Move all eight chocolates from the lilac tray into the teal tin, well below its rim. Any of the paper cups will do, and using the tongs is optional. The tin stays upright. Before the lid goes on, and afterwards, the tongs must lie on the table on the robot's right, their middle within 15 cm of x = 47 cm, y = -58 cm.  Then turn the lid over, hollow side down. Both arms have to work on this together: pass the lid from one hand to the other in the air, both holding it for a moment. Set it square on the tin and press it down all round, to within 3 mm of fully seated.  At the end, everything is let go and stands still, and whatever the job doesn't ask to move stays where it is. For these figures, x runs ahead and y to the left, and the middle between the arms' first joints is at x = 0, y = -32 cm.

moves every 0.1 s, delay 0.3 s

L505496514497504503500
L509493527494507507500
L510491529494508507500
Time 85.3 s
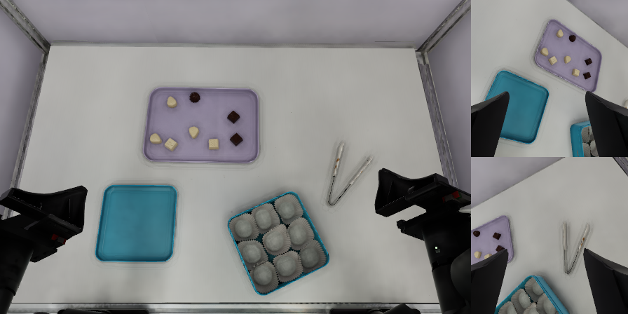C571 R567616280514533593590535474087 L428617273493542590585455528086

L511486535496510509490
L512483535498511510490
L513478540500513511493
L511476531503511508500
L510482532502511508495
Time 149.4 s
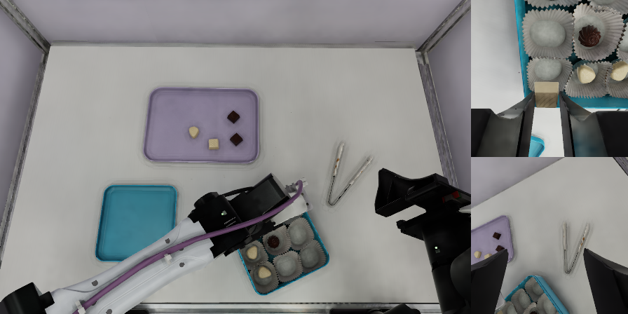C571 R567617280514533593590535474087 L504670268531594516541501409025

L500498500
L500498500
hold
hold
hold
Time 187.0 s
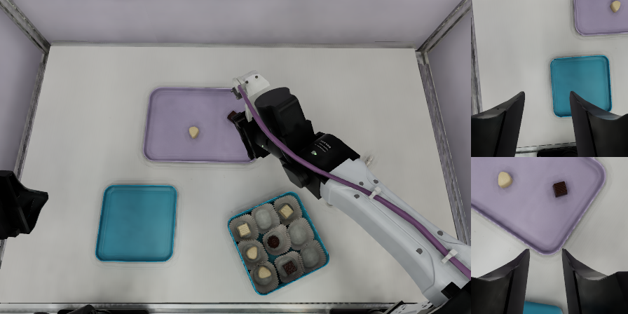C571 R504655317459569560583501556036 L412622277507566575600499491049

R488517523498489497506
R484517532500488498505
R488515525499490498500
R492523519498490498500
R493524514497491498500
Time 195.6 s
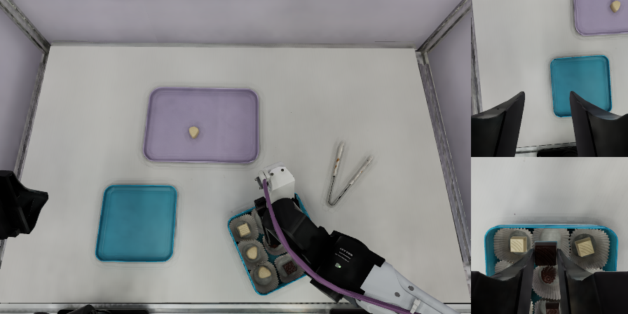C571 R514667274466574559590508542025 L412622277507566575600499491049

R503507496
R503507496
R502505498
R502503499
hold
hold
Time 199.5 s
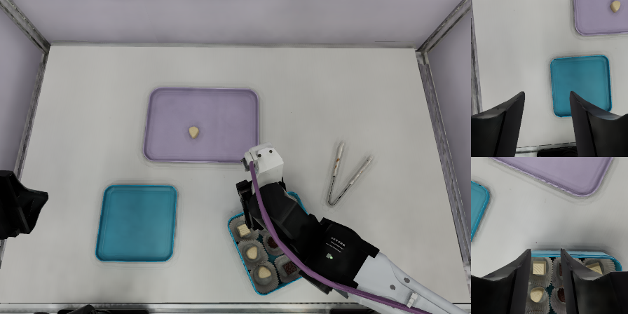C571 R503654283461566565590511542033 L412622277507566575600499491049

R474495532501495498500
R480498526500495498500
R482502525500495498500
R481504526500494498500
R476503533501494499500
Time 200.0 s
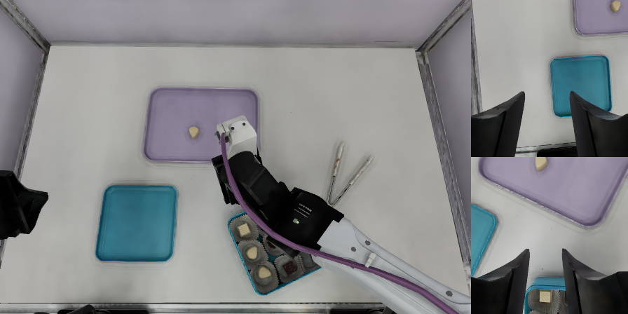C571 R493652295462565566590509543037 L412622277507566575600499491049

R481504526501495499500
R483508525500495498500
R482508527501494498500
R476506535502494499500
R483508528501495499500
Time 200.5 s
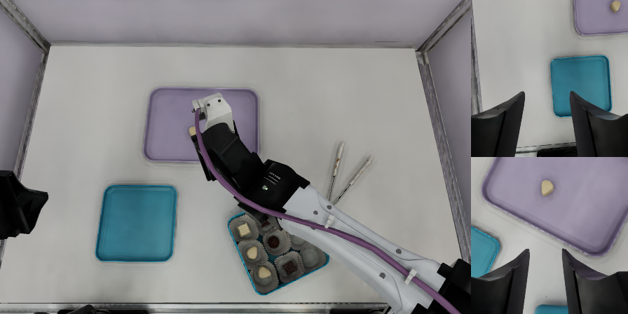C571 R485654306461565566589507545037 L412622277507566575600499491049

R485513527500495498506
R485515527500494498506
R481515534502494499505
R487514527501495499500
R490521524500495498500
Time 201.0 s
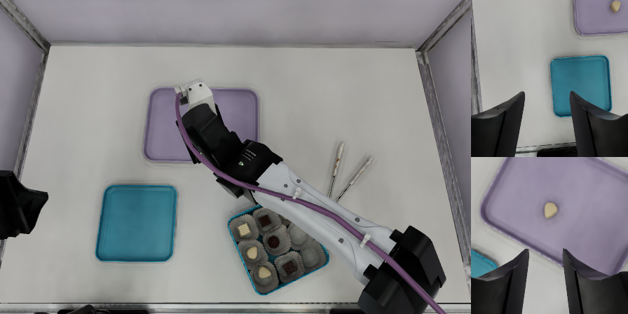C571 R476658317461564566588505547040 L412622277507566575600499491049

R490521522500495498500
R489519523500494499500
R491520520500495499500
R496520512499495498500
R499517507498496498500
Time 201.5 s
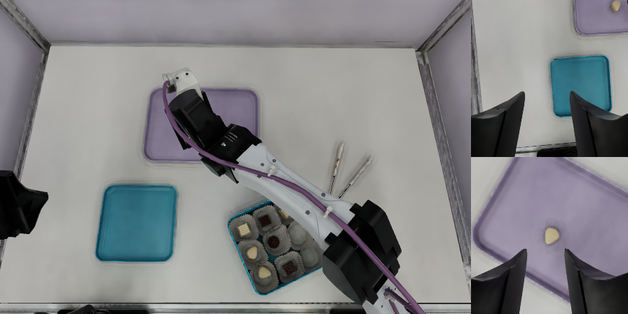C571 R470665327460564566587503549042 L412622277507566575600499491049

R500513504498496498500
R500509504499496499500
R501509504499496499500
R501510503498496499500
R501511504498497499500
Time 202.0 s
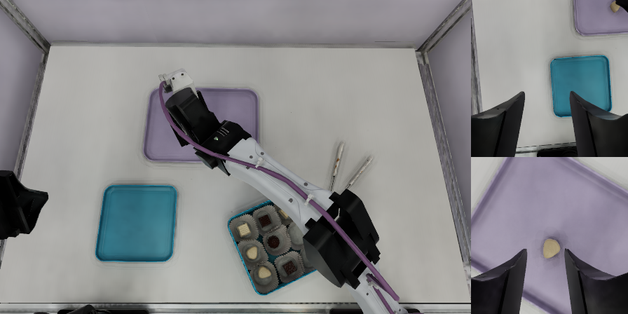C571 R468673331461565565586502550042 L412622277507566575600499491049

R501511504498497499500
R502509503499497499500
R502505503499497500500
R503502503499497500500
R502501502499497500500
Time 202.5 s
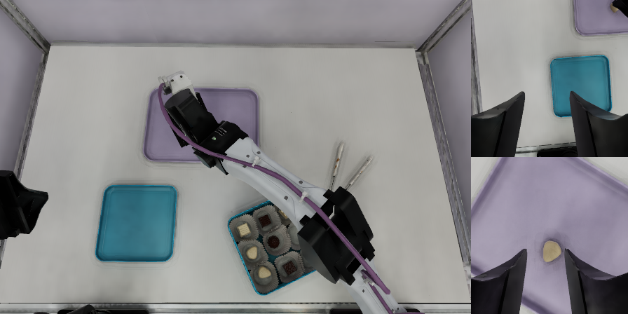C571 R467676332461567564586501551042 L412622277507566575600499491049

R502501503499497500500
R502501502499497500500
R502502502
R502502501
R500502499
R499501498
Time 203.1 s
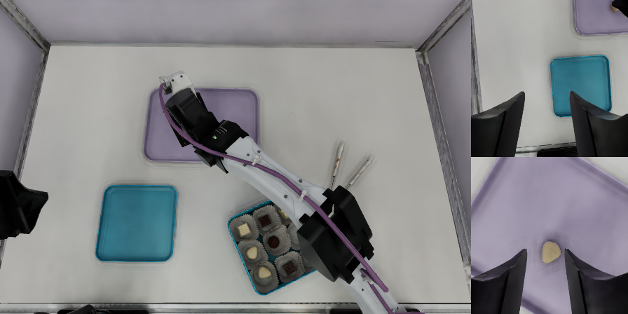C571 R468676332460567563585502552042 L412622277507566575600499491049

hold
hold
hold
R500507500
R501515500499500498500
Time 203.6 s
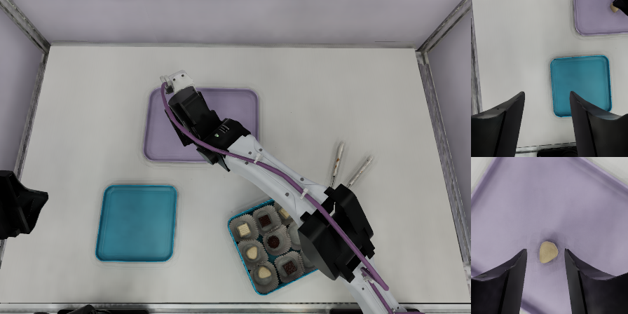C571 R468677332460568562585502553042 L412622277507566575600499491049

R501520500
R501525501498500497500
R500520501
R499514502499501499500
R499504503
R498497504
R499497502
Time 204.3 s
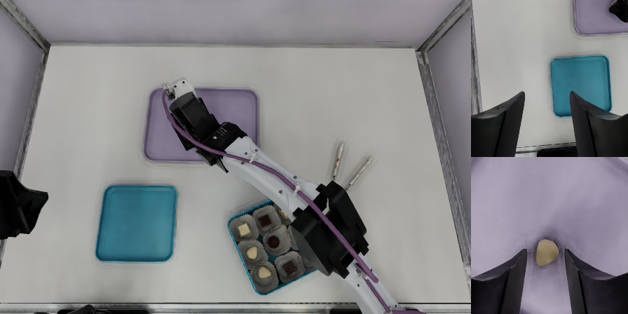C571 R469685332462571559584500554042 L412622277507566575600499491049

R500498502
R500498502
R500498502
R500498502501501501467
R500498501501501501467
R500499501501501501476
R500499501501501501485
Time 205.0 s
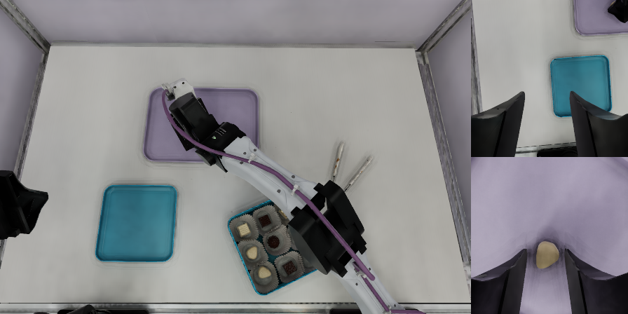C571 R468685332462571559584500554038 L412622277507566575600499491049

R500499501501501500485
R500499501501501500485
R500480501503500502490
R499460502505500505490
R502437498507501507490
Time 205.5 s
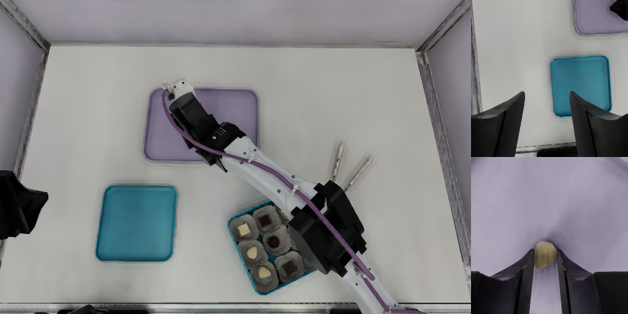C571 R468685332462571560584500553025 L412622277507566575600499491049

R504414495510501509490
R503417497510501509490
R510412488509502510490
R518420477507503508490
R531436460503504506490
R537437453502506506490
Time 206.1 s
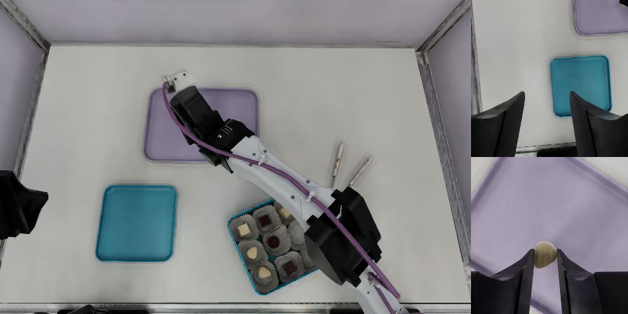C571 R469670332459565564585502553025 L412622277507566575600499491049

R537445455502506506490
R531452460503505506490
R528464462502504505490
R521479471501503503490
R522484471501503503490
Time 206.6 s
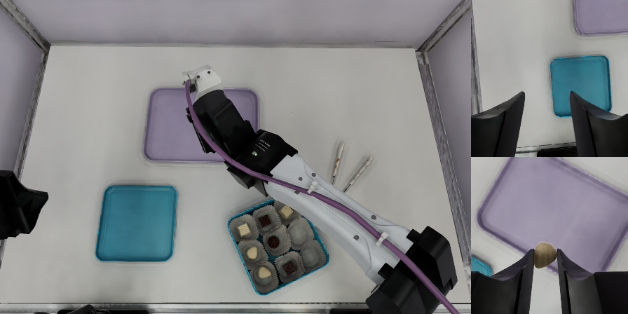C571 R482650319459561568587505548025 L412622277507566575600499491049

R524484469501503503490
R529485463501504503490
R523480470502503504490
R523481471502503505490
R526488470502504504490
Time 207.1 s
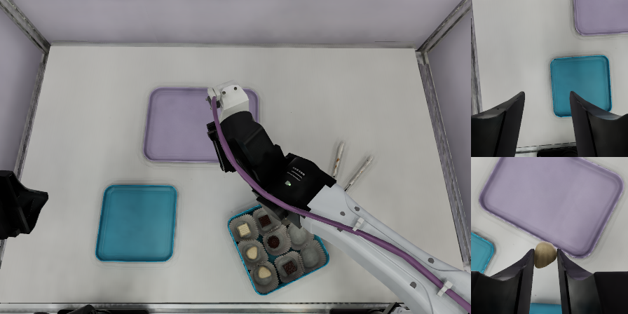C571 R492646307460561569589507545025 L412622277507566575600499491049

R531497465500504503490
R525496471501503502490
R524495472501503504490
R526500471501503503490
R531508466500504502490
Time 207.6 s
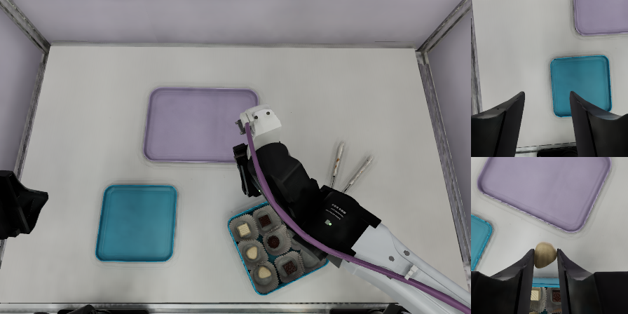C571 R503643296461559571590510542025 L412622277507566575600499491049

R524504473500503502490
R523504474501503503490
R525510474500504503490
R531520468499504502490
R524514475500503502490
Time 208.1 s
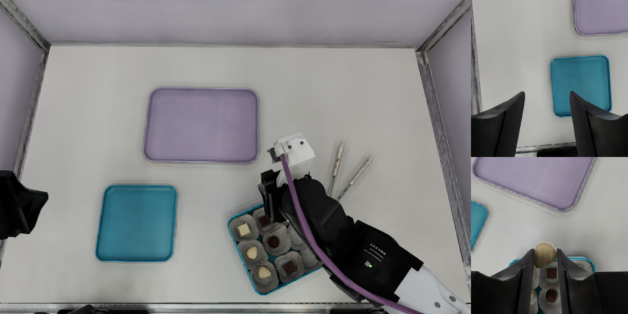C571 R513643285461556573591512539025 L412622277507566575600499491049

R523514477501503502490
R523519478500504502490
R528528473499504501490
R522521478500503501490
R519521482499503501490
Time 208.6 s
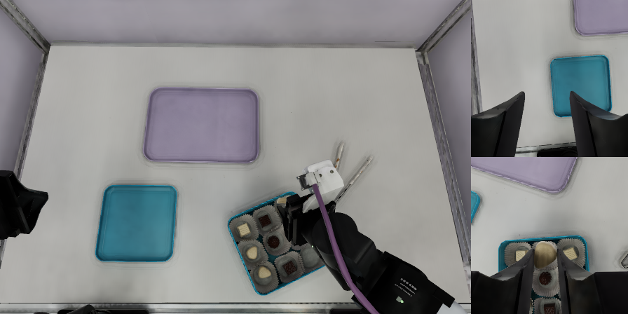C571 R523648276462555575592515536025 L412622277507566575600499491049

R516524486498503499490
R516531486496503498490
R514527487497503498490
R511519490498502499490
R507516493498502497490
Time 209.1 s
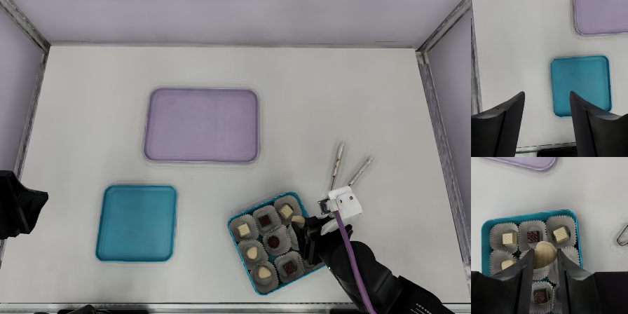C571 R531657268464555575593517533025 L412622277507566575600499491049

R505516496497501496490
R503516497496501495490
R503517497495501494490
R503518497495501494490
R503517497495501494490
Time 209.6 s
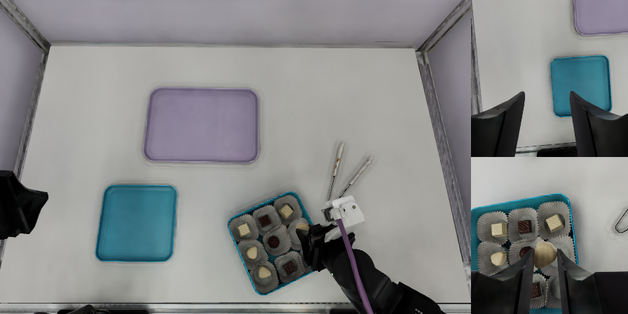C571 R533662266465556575594517531025 L412622277507566575600499491049

R503514498496501495490
R503510498497500496490
R503507498498500497490
R503504498
R502504498
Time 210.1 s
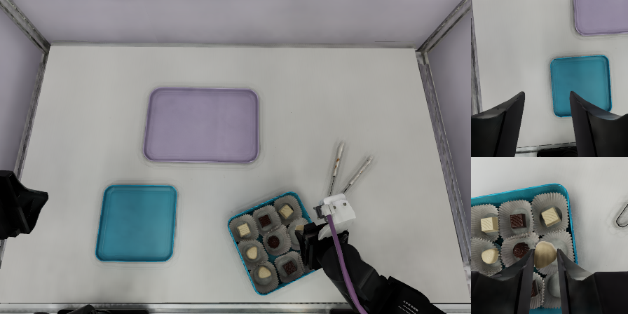C571 R534667265469562572595513530025 L412622277507566575600499491049

R502504498
R502504498
R502503498
R502503498
R502503498
R502503498
R502503498
R502503499
R502502499
R502502499
hold
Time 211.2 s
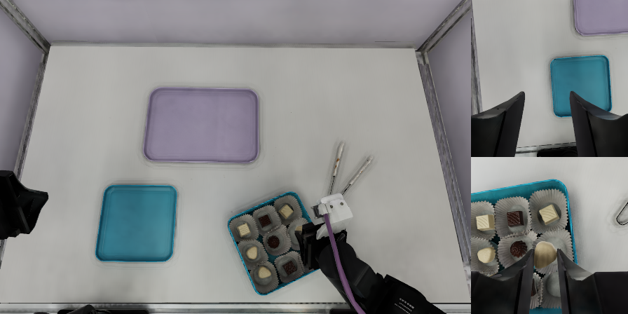C571 R534668265470564571595512529025 L412622277507566575600499491049

hold
hold
hold
hold
R499505500498500498490
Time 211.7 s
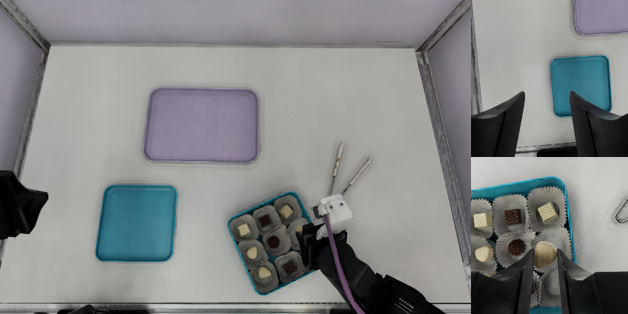C571 R534669265471565571595511529025 L412622277507566575600499491049

R499511501496500496490
R499516501494500493490
R498519501493500492490
R497515502494500493490
R495510504495500495490
R493501506498500498490
R491497507499500499490
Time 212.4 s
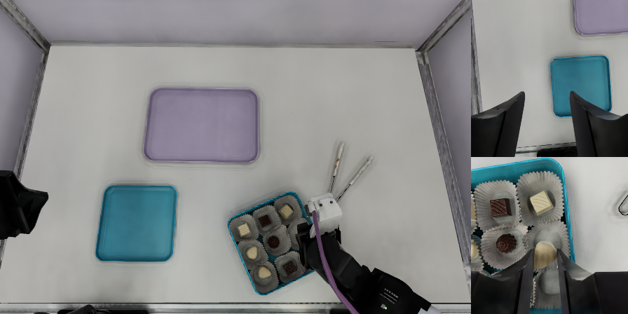C571 R536676264478573565596504529025 L412622277507566575600499491049

R490492508
R490489508502500503490
R491488507503500503514
R491488507503500504508
R491488507503500504507
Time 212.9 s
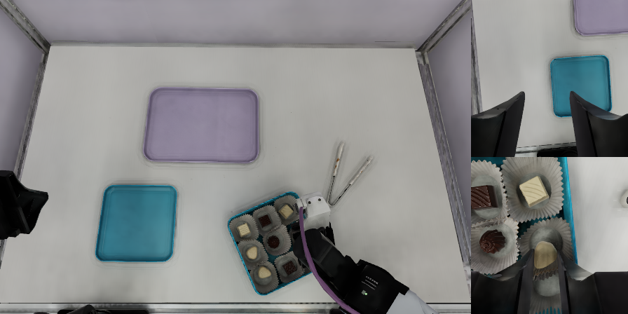C571 R537682263484579559596498529025 L412622277507566575600499491049

R492489507502500504500
R492489506502500503500
R493491505502500503500
R496491502503500504500
R499490500503500505500
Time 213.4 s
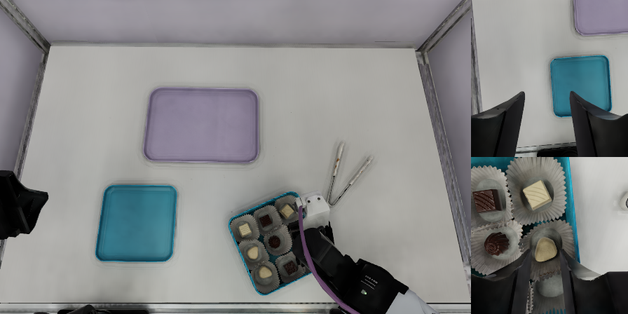C571 R536681264483578560596499528032 L412622277507566575600499491049

R500482499507500508500
R501478498509500511500
R502475497510500512500
R504476496510500512500
R500470497509500512500
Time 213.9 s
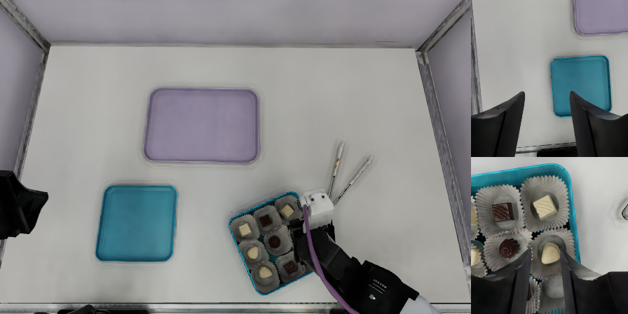C571 R533674266477572565596504529032 L412622277507566575600499491049

R496465497507500513500
R479463501498500508500
R463460506489500504500
R453466509485500501500
R455485507482501497500
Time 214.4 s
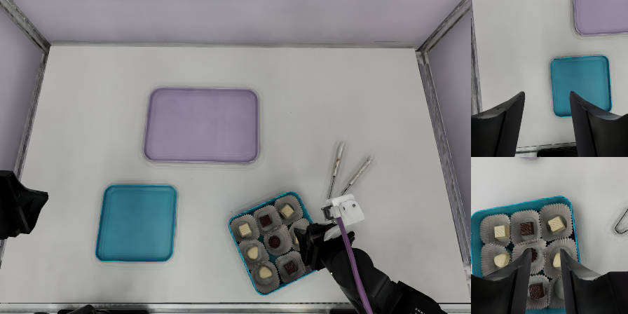C571 R533658266465555576594518530032 L412622277507566575600499491049

R463499501481501496500
R479501496485501497500
R476498498487501499500
R472502498486501498500
R462503501484501497500
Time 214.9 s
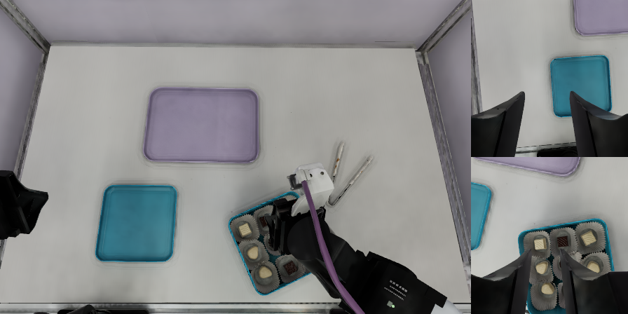C571 R515645272465564568594523526032 L412622277507566575600499491049

R470505499487500497500
R472510497486501496500
R472512495486502496500
R462511498485502496500
R471514497488502496500
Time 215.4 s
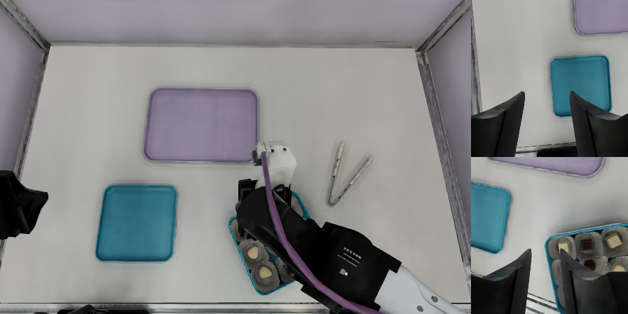C571 R502642275467572561594525522032 L412622277507566575600499491049

R475520494487502494500
R475521493486503494500
R465520495486503495500
R474521494488502495500
R479528489487503493500
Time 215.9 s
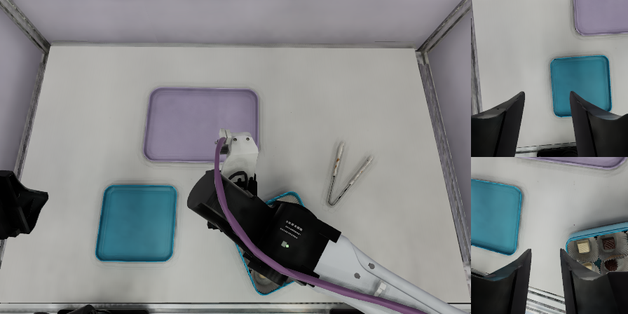C571 R489644277471580553596524516032 L412622277507566575600499491049

R480529488487503493500
R471529490487504493500
R479527490488503494500
R483535486487503492500
R487537484487504491500
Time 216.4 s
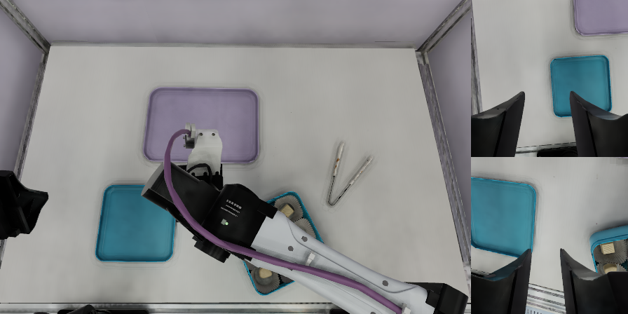C571 R475649278475585546597523510032 L412622277507566575600499491049

R480537485487505492500
R486532485489504493500
R493538483489503491500
R500536484490503490500
R498532487491503492500
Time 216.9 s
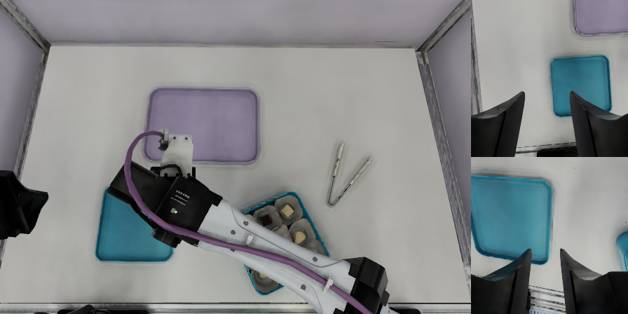C571 R463659277480590539598520504032 L412622277507566575600499491049

R498532488492502492500
R503531487492502492500
R505527488493501492500
R507522489493501493500
R507519491494500494500
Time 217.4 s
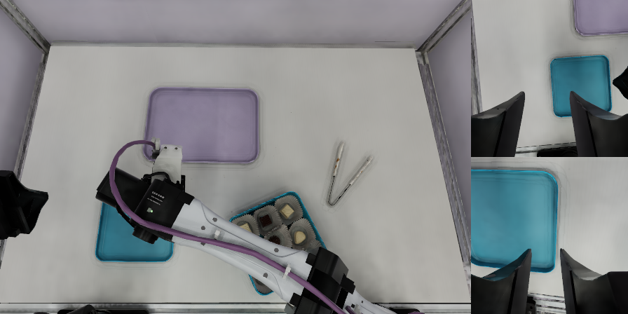C571 R459670275487593533599514500032 L412622277507566575600499491049

R507519490494500494500
R507519491495500494500
R507520491495500494500
R507520491495500494500
R507516491495500494500
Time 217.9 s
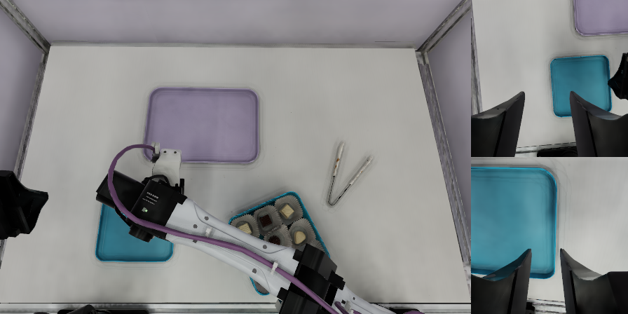C571 R459674274490595531599511499032 L412622277507566575600499491049

R506513491495500495500
R506511491495500495500
R507510491496500495500
R508509490496500495500
R508510490496500495500
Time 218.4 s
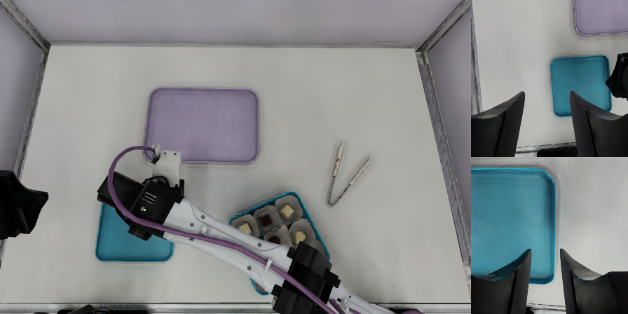C571 R459677274492595530600509499032 L412622277507566575600499491049

R508510491496500496500
R507509493496500496500
R505508496497500497500
R504505498
hold
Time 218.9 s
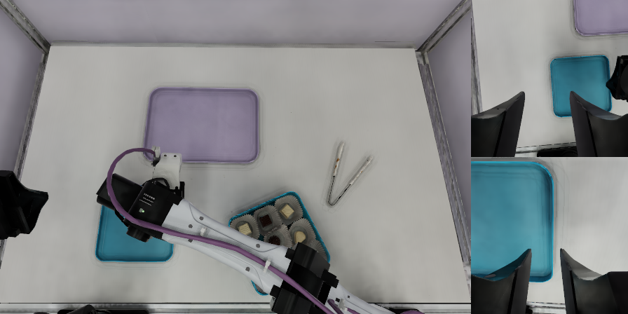C571 R459678273494596528600507499032 L412622277507566575600499491050

R499497502
R499496502
R499496502
R499496502
R499496502
R499496502
R499496501
R498496501
R498496501
R498504501
R499511501500500499500
R499518500499500498500
R500522500499500497500
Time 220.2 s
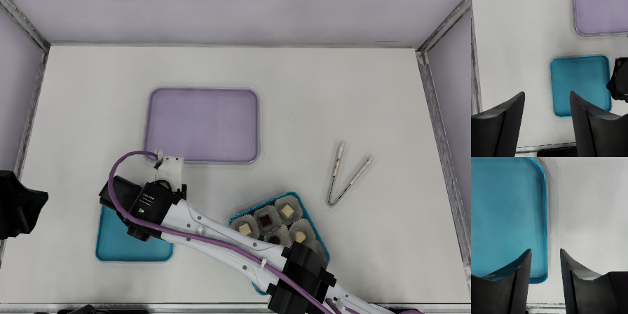C571 R461680271497597525600504499032 L412622277507566575600499491050

R500524500499500496500
R500525500499500496500
R499520501
R499513501
R498508502
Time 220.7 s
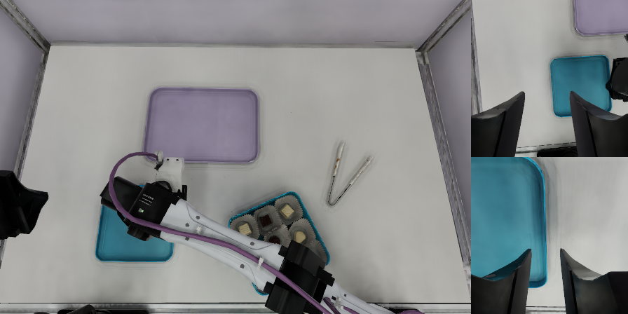C571 R461683271498597524600502499032 L412622277507566575600499491050

R498506502
R499507501500501499468
R500509501500501499468
R502509500500500498479
R502509500
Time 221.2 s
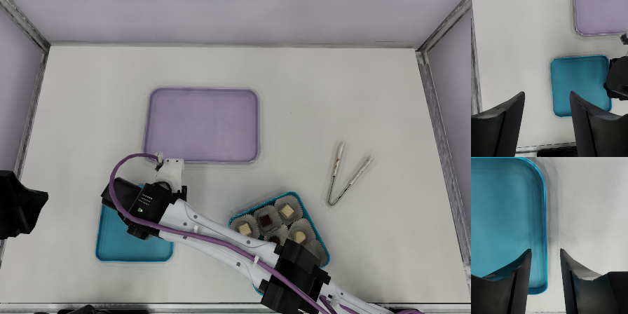C571 R460685272499597524600502499027 L412622277507566575600499491050

R502509500
R502508500
R502503500500500499499
R502498500
R502483500502500502499 L504501499499498495500
R501468501503500505499 L507502499497496491500
R500461501504500506499 L508502499497495489500
R500447503506499509499 L511503498496494486500
R498433505508498513499 L513502497495493484500
